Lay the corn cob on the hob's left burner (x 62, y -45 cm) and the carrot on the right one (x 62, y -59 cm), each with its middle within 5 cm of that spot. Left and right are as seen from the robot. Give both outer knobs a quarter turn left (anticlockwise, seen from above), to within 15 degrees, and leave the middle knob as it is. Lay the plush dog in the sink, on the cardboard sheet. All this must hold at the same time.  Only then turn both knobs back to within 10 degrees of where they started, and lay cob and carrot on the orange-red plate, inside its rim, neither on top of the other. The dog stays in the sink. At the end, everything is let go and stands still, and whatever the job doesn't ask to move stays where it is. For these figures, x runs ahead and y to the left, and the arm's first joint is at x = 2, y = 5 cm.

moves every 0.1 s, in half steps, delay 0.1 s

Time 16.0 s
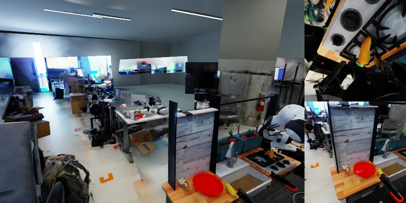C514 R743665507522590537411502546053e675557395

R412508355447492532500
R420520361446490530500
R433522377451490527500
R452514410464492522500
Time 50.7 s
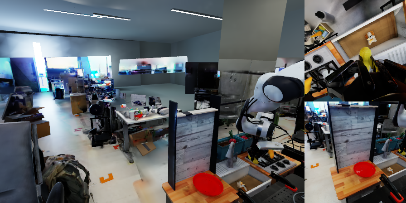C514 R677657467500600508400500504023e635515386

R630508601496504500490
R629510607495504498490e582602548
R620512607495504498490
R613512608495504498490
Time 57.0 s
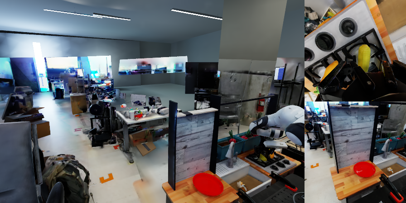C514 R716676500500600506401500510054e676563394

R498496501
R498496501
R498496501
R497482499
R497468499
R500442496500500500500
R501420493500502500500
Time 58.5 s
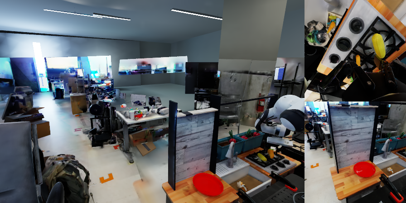C514 R730664498510598517414500550054e670548397

R600508483528598493500
R601516487529596491500
R589520491527586492500
R580524496526578490500e514564492
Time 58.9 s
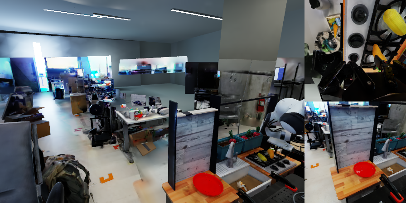C514 R746665493525594522453492588054e669551397

R564528508523560492500
R556530514517546493500
R546534520511528496500
R539536524508516498500
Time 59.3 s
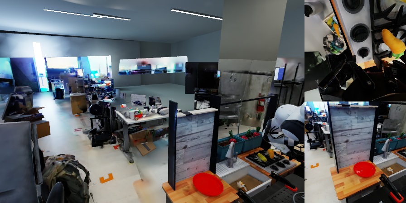C514 R754668490534592521481485597054e670556396

R526530522506506499500
R516522521
R508514518
R505506518e524516493
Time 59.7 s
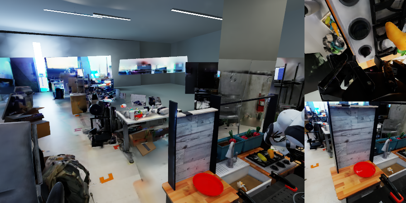C514 R758672491537591521488482598054e674562395

R504504516e522512494
R506504515
R505504513
R501504513
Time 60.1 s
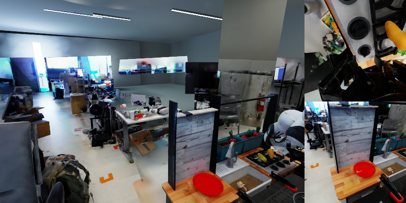C514 R759672492537590521488482598054e675563394

R496504509
R494502506
R495500503
hold
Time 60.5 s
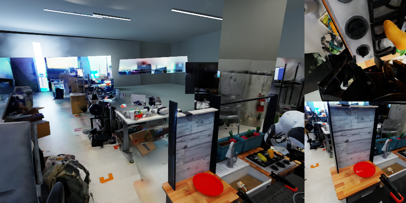C514 R759673493537590522487481597054e677564394

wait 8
R503506498
R505514502
R508522502
R508528507
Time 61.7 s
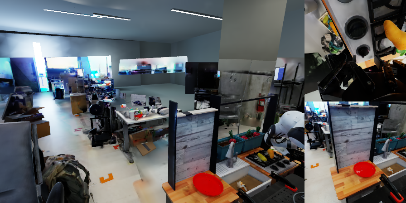C514 R759673493537590522487481597054e678565393

R509532511
R508534514
R508534514
R506532515499498498500e559548467
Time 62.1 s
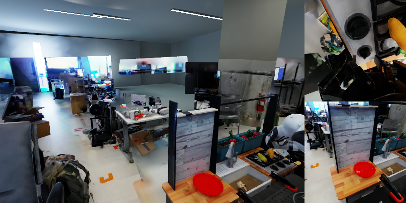C514 R761676494537590522488481597054e681569392

R502524512
R495516512
R495508512
R490506510
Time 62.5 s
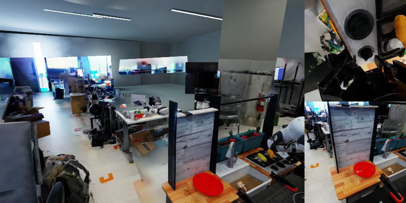C514 R763679494539590522487482598054e686573389

R489506509
R489508504
R492508502
R497506499
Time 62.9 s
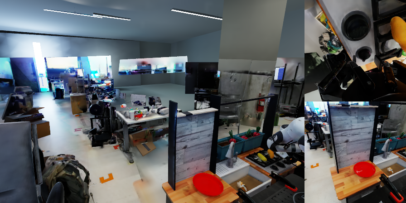C514 R762679495538589523487481597054e687573388

R499504498
hold
hold
hold
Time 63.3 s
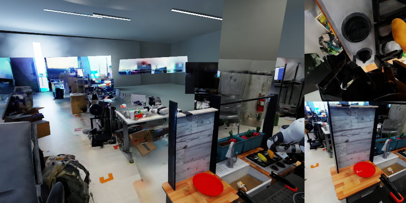C514 R762680495538590523487481597054e688574388

hold
hold
hold
R502498499500500500460
R502498499500500500460
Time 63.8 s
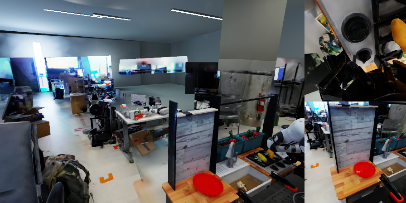C514 R762680495537590523487481597052e688574388

R502498499500500500460
R502498499500500500461
R502498499500500500465
R502498499500500500465
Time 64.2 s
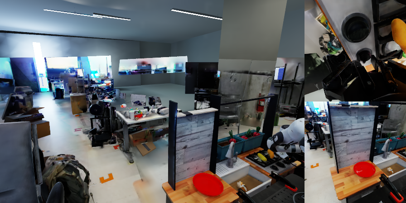C514 R762680495537590523487481597036e688574388

R502498499500500500465
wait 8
Re500500500
R502500499497494499490e500500500
R500500500496488500490e500498500
R500500500493478499490e500498500
R500500500492470498490e500498500
R498502501490462499490e500498500
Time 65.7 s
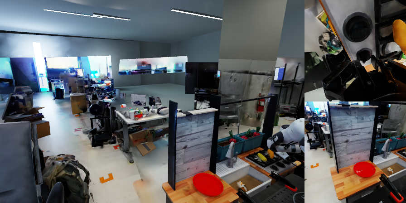C514 R762680495537590523482483597036e688574388

R498502501489456497490e500498500
R498504501491452496490e500498500
R499504503490450494490e500500500
R499506503492448493490e500500500
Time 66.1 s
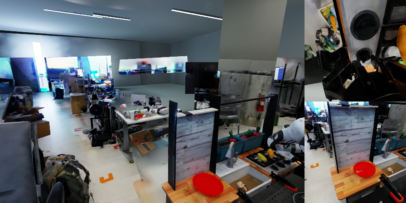C514 R762680496533591525463489592035e688574388

R499506503492446493490e500500500
R499506503493448492490e500500500
R499506503495450491490e498502501
R499508503498452492490e497502499
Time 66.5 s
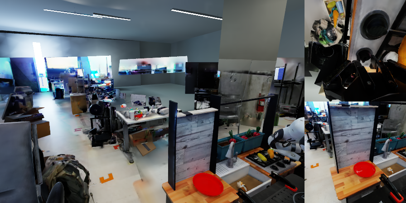C514 R762680496530592527441495581035e688573388

R499508503498456492490e497502499
R499508503500462491490e497504499
R501508502500470491490e497504499
R501508502502478492490e497506499
